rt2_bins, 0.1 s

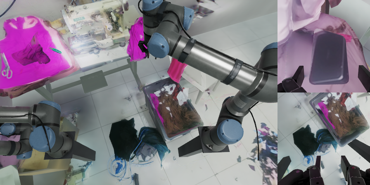R 377 -90 359, -3 -8 -100, -26 -96 9, 35. L 171 899 -176, 27 45 -85, 86 -51 0, 86. Camera -173 7 1049, 44 -2 -90, -4 -100 1

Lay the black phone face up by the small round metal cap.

0 128 128 128 128 128 128 154 128 128 127 128 128 128 4
